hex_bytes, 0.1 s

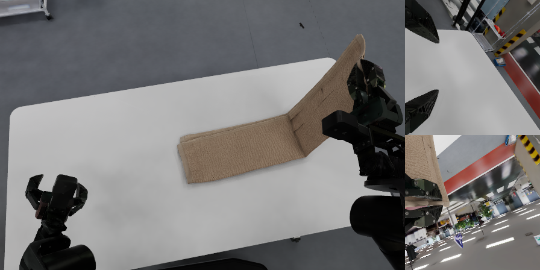R 355 600 398, 6 15 99, 42 -90 11, 10. L -422 922 222, -27 63 73, 85 50 -13, 95. Camera 999, 0 93 36, 100 0 0

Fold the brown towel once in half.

8667DC7E27FD8247DEFFF800800800800800800000
